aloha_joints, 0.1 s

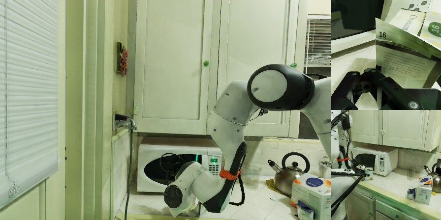R joints 19 23 1 -130 -94 122 -30, 581 11 56, 55 -70 -45, -79 -62 0, 74. Camera -86 509 516, 91 -42 -5, -41 -91 4
[0.325, 0.404, 0.009, -2.268, -1.647, 2.133, -0.520, 0.83]

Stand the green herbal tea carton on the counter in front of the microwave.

[0.344, 0.427, 0.011, -2.262, -1.648, 2.076, -0.483, 0.42]
